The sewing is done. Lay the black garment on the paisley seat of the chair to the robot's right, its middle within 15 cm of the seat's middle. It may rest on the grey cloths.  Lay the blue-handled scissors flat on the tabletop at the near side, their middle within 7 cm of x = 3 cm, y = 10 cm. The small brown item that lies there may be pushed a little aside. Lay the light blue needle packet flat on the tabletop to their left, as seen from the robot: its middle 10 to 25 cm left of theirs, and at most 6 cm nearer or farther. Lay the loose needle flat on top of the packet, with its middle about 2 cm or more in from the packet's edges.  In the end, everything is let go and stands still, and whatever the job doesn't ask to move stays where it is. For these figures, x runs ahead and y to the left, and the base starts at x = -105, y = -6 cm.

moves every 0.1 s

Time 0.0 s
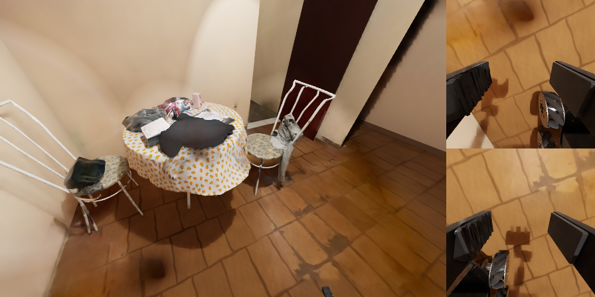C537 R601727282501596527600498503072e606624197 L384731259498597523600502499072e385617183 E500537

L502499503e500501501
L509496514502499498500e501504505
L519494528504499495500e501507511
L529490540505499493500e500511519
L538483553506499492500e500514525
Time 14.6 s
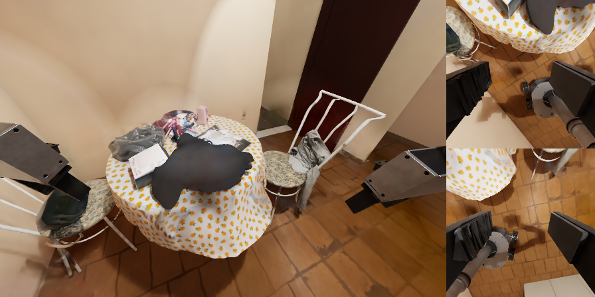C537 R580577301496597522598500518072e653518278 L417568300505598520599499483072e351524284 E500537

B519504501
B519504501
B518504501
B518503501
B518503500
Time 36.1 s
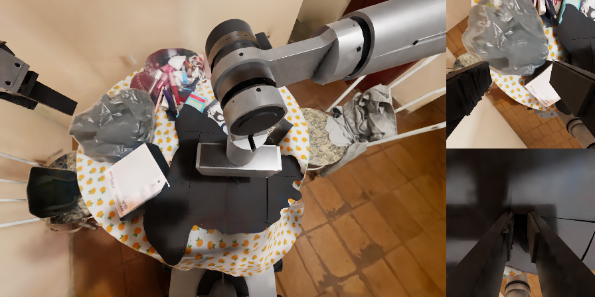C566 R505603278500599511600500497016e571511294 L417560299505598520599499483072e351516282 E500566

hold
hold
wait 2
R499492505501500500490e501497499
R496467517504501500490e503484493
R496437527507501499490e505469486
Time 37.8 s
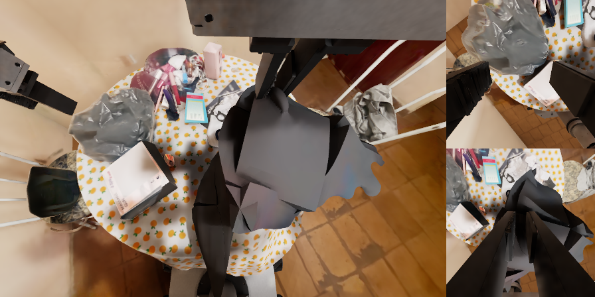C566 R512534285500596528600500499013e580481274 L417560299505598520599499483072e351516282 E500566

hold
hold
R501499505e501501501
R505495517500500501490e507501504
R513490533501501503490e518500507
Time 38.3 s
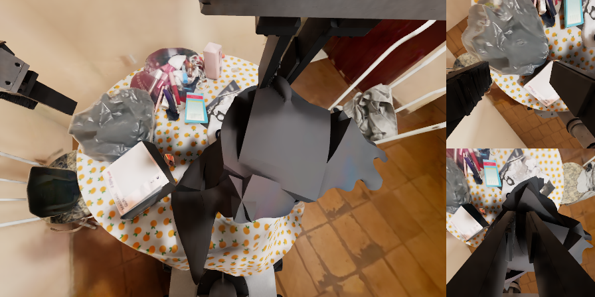C566 R514532290499596528600501499013e583481275 L417560299505598520599499483072e351516282 E500566

R522485548503502504490e527500509
R533482561504503504490e534502510
R545482569504504504490e541504511
R559483574504505504490e547506510
R574486576504505503490e552509508
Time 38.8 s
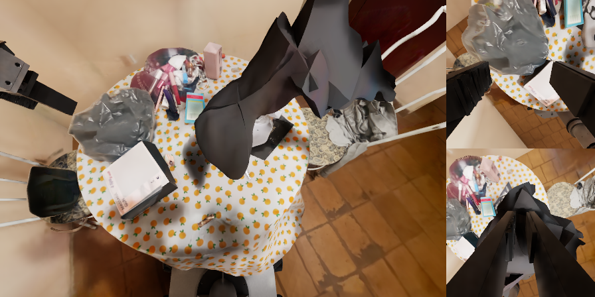C566 R534523322494594535600508495013e600482279 L417560299505598520599499483072e351516282 E500566

R587492574504506502490e554513506
R598500568504506501490e555516503
R608508559502506500490e555519500
R613516547500507498490e551522497
R611523534500506497490e548523495
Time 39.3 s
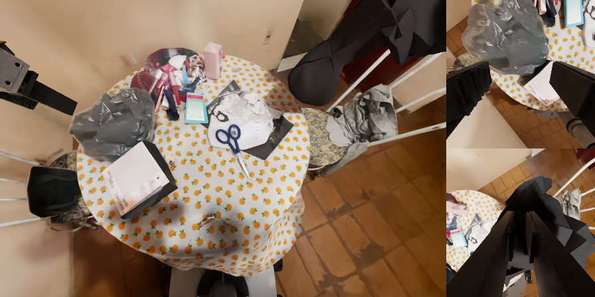C566 R595526359500591540599506485013e631493280 L417560299505598520599499483072e351516282 E500566

R606529522498505497490e544524493
R597532512497505497490e537523492
R583532504497504498490e531522492
R568529499496503498490e524519493
R549523497497502498490e516513495
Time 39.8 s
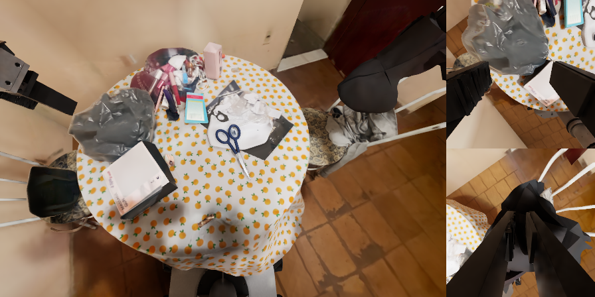C566 R641542363508593535598500479013e649503276 L417560299505598520599499483072e351516282 E500566

R527515497e510508496
R509506499e503503499
hold
hold
hold
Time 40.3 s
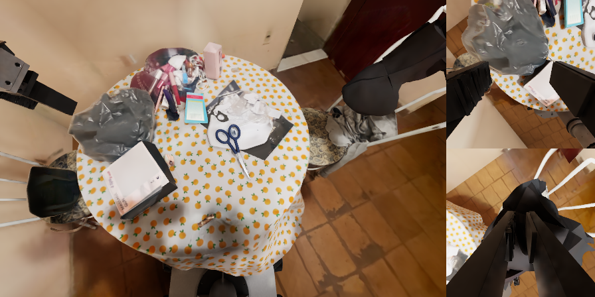C566 R645544362508594534597500478013e651505275 L417560299505598520599499483072e351516282 E500566

hold
hold
R499504502e498501503
R496514507498499500490e497504506
R493528513497498500490e495508511
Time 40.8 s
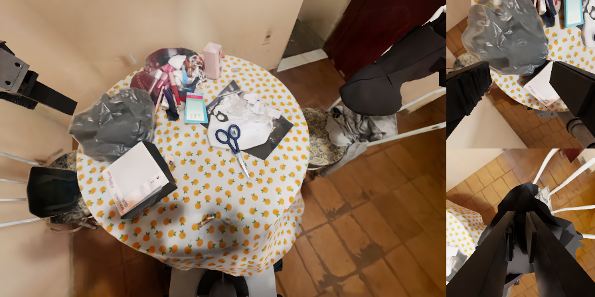C566 R644548365508594534598499479012e651507277 L417560299505598520599499483072e351516282 E500566

R490541517497497500490e496514514
R488554518496497501490e496519516
R488566518495498501490e495522517
R489574515495498501490e495526517
R491581510494498501490e496530516
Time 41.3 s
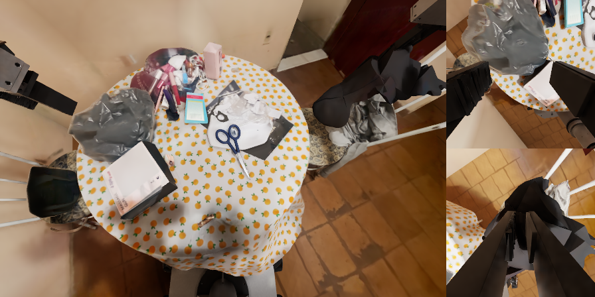C566 R637580375504596528599500484012e648518285 L417560299505598520599499483072e351516282 E500566

R495586504494499501490e497531515
R499588498494500501490e499532511
R504586491494501501490e500533509
R508583486495502501490e501532505
R512577482495503500490e502529503
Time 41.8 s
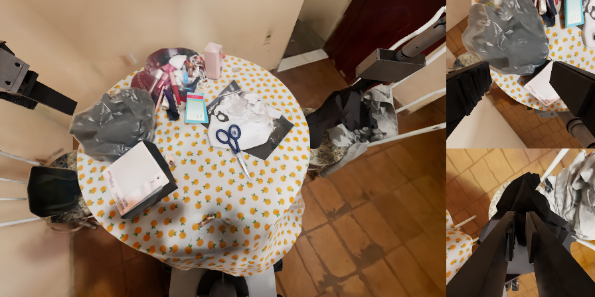C566 R638621373502598521599501484012e648533290 L417560299505598520599499483072e351516282 E500566

R514568479495503500490e502526501
R514558479496503500490e503523499
R514547481497503499490e503518498
R512534484498502499490e503512498
R509519490e503507498
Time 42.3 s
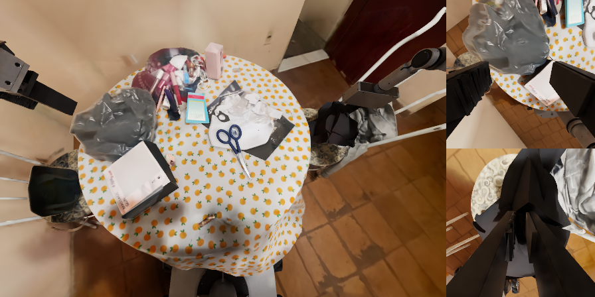C566 R642648365502599516598501480012e649543290 L417560299505598520599499483072e351516282 E500566

R505508495e501504499
R503503497
R503502497
R504502497
R504502498
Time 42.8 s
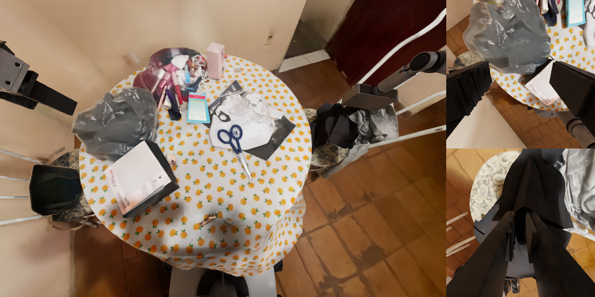C566 R643650364502599515598501479012e649544289 L417560299505598520599499483072e351516282 E500566

R503502498
R503502498
R504502498
R504502497
R503502497
